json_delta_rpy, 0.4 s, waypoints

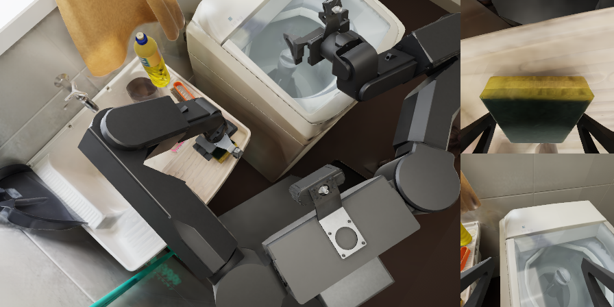R 538 -213 536, 93 3 -37, 5 -100 4, 99. L 467 75 229, -12 -5 -99, -32 95 -1, 88. Base. Camera 221 171 1127, 22 -12 -97, -49 -87 0

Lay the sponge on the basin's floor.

{"left": {"position": {"x": 0.3, "y": 0.0, "z": -3.3}, "rotation": {"roll": 0.5, "pitch": 0.1, "yaw": -0.5}}, "base": {"forward": -0.9, "left": 0.2, "turn_left": 0.1}}
